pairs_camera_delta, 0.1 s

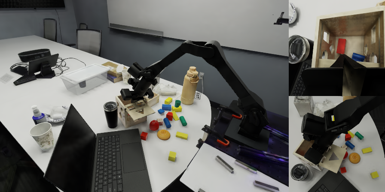R -66 32 851, -45 60 66, 80 -5 60, 0. Camera 618, 2 -85 -53

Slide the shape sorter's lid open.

position x=+0 y=-8 z=-2 rotation rx=+0.0 ry=+0.4 rz=+0.1
